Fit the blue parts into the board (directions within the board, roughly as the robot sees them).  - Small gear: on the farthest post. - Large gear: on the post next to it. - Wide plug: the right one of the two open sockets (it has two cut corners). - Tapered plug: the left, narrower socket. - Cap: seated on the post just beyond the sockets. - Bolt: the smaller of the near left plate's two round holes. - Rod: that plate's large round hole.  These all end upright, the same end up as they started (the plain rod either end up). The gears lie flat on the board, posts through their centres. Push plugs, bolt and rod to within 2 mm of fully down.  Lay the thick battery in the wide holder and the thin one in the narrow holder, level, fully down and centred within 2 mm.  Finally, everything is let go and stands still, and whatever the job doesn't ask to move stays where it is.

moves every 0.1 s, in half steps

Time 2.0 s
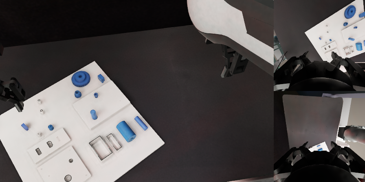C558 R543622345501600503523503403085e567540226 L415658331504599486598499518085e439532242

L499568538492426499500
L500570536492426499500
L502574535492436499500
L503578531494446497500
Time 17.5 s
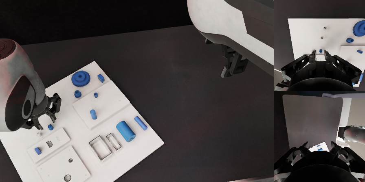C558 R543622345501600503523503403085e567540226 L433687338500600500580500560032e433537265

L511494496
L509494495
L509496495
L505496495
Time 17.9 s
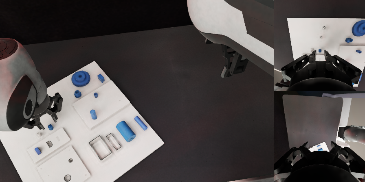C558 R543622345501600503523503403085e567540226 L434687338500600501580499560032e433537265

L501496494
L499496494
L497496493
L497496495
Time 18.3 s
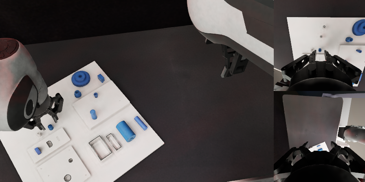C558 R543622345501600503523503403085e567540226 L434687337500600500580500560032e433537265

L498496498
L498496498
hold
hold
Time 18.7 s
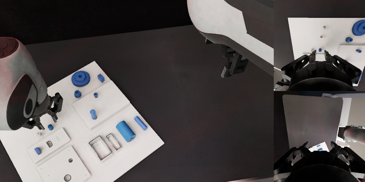C558 R543622345501600503523503403085e567540226 L434687337500600500580500560032e433536264

hold
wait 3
L498514498
L498528500
L498536502
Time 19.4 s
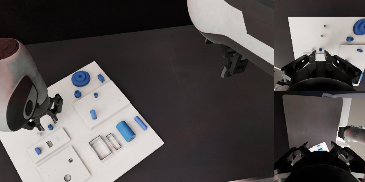C558 R543622345501600503523503403085e567540226 L434687337499600499580501560032e433536264

L497544506
L498544510
L500542512
L502534513
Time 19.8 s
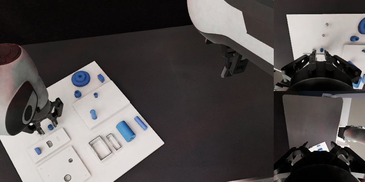C558 R543622345501600503523503403085e567540226 L433691335499600498580502560032e432538267

L503526515
L503520517
L501516518
L501514518
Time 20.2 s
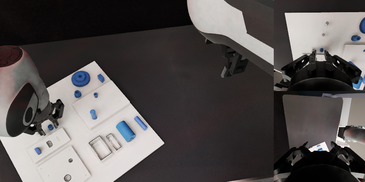C558 R543622345501600503523503403085e567540226 L434692335499600498580502560032e431538268

L499514518
L499514516
L500512512
L503508509
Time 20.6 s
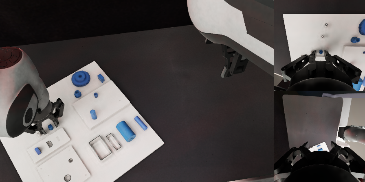C558 R543622345501600503523503403085e567540226 L433693337500600500580500560032e431539270

L501504504
hold
hold
L498496500
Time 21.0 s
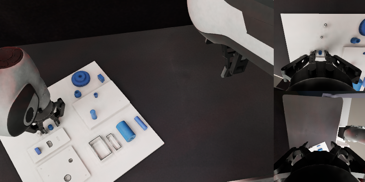C558 R543622345501600503523503403085e567540226 L434694337500600500580500560032e430540272

L498496498
L498496498
L500496498
L500496498
L500496498
L498496498
L498496498
L498496498500500500468
L498496498500500500468
L498496498500500500472
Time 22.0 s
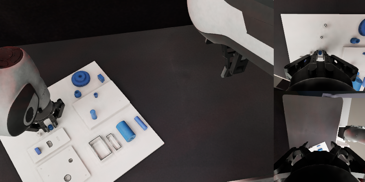C558 R543622345501600503523503403085e567540226 L434694338500600500580500560015e430540272

L498496498500500500482
L499498496500500500488
L501500496500500500488
L501500494500500500488
L501500494
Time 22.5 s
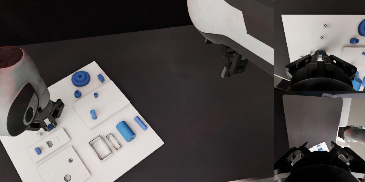C558 R543622345501600503523503403085e567540226 L434694338500600500580500560012e430540271

L501500496
hold
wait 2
L500486502
L500470502
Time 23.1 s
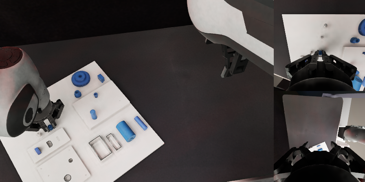C558 R543622345501600503523503403085e567540226 L433693337500600500580500560012e431539270

L498450498
L496436489
L480442474508502510490
L466454462519502518490
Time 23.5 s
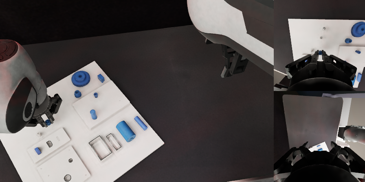C558 R543622345501600503523503403085e567540226 L433686338498600504580499560012e433536263

L460484450524502523490
L458508448527500521490
L468524460520498514490
L480534474513498506490e462512532
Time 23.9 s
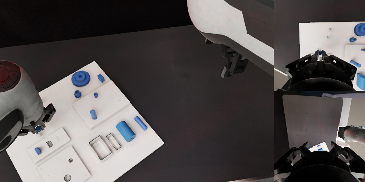C558 R543622345501600503523503403085e567540226 L428685331487598515581502559012e433534257

L488530488508496501490
L494526499
L496520510
L495516515
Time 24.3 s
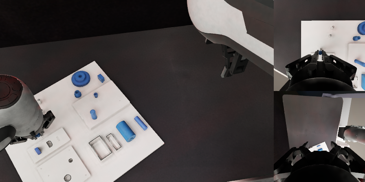C558 R543622345501600503523503403085e567540226 L428687328486598517580501560012e431535259

L495514517
L493514517
L496512513
L496512510
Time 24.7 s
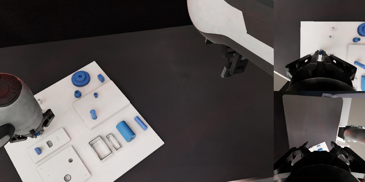C558 R543622345501600503523503403085e567540226 L427688330487598517580500560012e430536261

L499508504
hold
hold
L500494498
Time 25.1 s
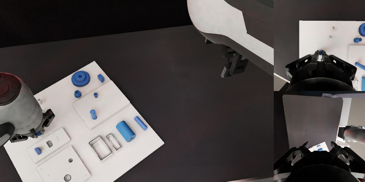C558 R543622345501600503523503403085e567540226 L427689331487598516580500560012e429536263

L500494498
L500494498
L498494498
L500494498
L500494498
L498494498
L500494498
L500496498
L501498496
L501500494
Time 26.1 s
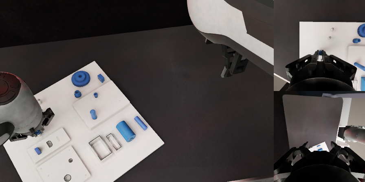C558 R543622345501600503523503403085e567540226 L427688331487598517580500560012e429536262

L501500494
L501500496
hold
hold
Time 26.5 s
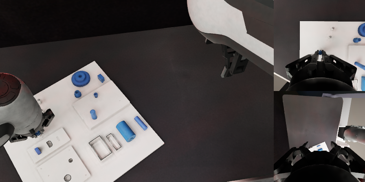C558 R543622345501600503523503403085e567540226 L427688331487598517580500560012e429536262

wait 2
L500508500
L500514500
L500516500
L498518502
L497518508
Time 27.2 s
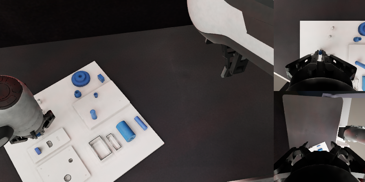C558 R543622345501600503523503403085e567540226 L427689330486598517580500560012e429536262

L494518511
L496518513
L493518515
L495516517
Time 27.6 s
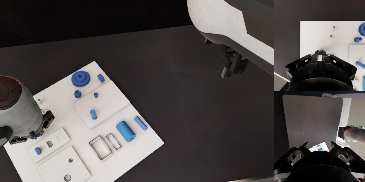C558 R543622345501600503523503403085e567540226 L427689330486598517580500560012e429536262

L495516517
L495516515
L496516513
L496516511
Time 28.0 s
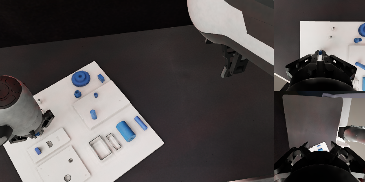C558 R543622345501600503523503403085e567540226 L426689330486597518580500560012e429536262

L496516511
L498516510
L499514508
L499510506
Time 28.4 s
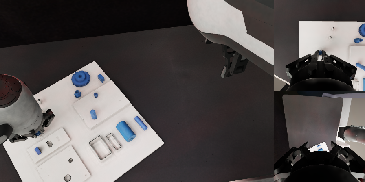C558 R543622345501600503523503403085e567540226 L426690331487598517580500560013e428537264

L497508506
L497502504
hold
L498498502
L498498502
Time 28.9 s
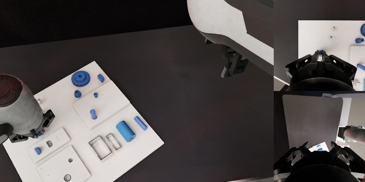C558 R543622345501600503523503403085e567540226 L426691331487598516580500560013e427538266

L498498502
L498496502
L498496502
L498496502
L498496502
L498496502
L500498498495500495490
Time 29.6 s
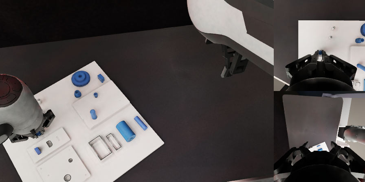C558 R543622345501600503523503403085e567540226 L426691331487598516580500560013e427538266

L503498494489500492490
L503500494486502489490
L504500490484504487490
L502502488482504487490
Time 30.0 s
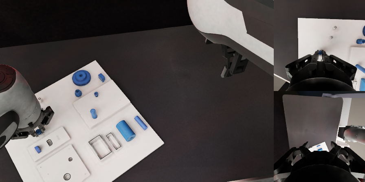C558 R543622345501600503523503403085e567540226 L426691333492599510579500561013e427537265

L502502486482504487490
L502502486484504487490
L502504486484504487490
L502506486488504490490
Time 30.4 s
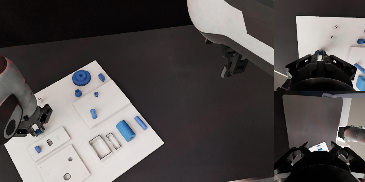C558 R543622345501600503523503403085e567540226 L426691333498600503579500561013e427537265

L502508486491504494490
L504506487495504495490
L504506487
L502504486
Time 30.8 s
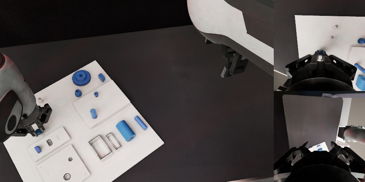C558 R543622345501600503523503403085e567540226 L426691333499600501580500561013e426538265

L502504486
L502504486
L502504486
L502504486
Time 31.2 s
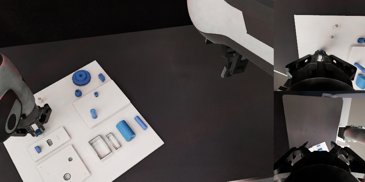C558 R543622345501600503523503403085e567540226 L426691333500600501580499560013e426538265

L502504488
L502504488
L502504488
L502504488
L502504488
L502504488
L502502490498498502514
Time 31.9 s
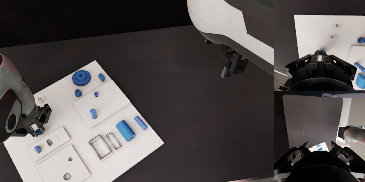C558 R543622345501600503523503403085e567540226 L426691332500600500580499560013e426538265

L501500492498498502514
L501500492498498502514
L499494504502498500505
L497470516
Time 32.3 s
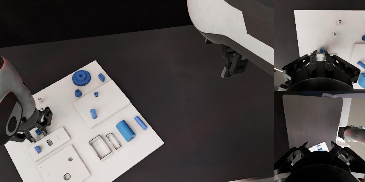C558 R543622345501600503523503403085e567540226 L427693329501600498580500560026e426537265

L498452514
L500428520506502503500
L497404528507502507500
L505406550508502510508
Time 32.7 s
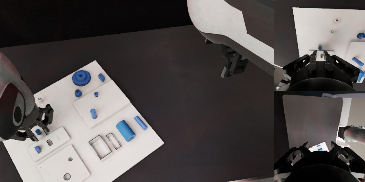C558 R543622345501600503523503403085e567540226 L429688329505600496579499561027e430536262

L516418570510502512508
L539438604508502510505
L562458631509500508500
L579470652507498505500
